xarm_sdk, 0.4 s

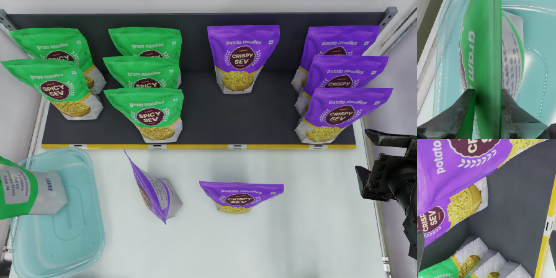R 352 -349 328, 69 -20 -69, -71 -2 -70, 85. L 286 507 255, 55 27 -79, 43 -90 -2, 16. Camera 181 -22 902, 32 2 -95, 2 -100 -1
right.set_servo_cartesian([351.9, -348.9, 327.7, -134.6, -8.8, -97.5])
right.set_gripper_position(838)
left.set_servo_cartesian([285.5, 507.3, 254.6, -178.8, -38.0, 24.5])
left.set_gripper_position(163)

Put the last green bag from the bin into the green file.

right.set_servo_cartesian([351.8, -348.7, 327.7, -134.6, -8.8, -97.5])
right.set_gripper_position(848)
left.set_servo_cartesian([282.0, 500.4, 283.3, -180.2, -36.2, 25.8])
left.set_gripper_position(0)
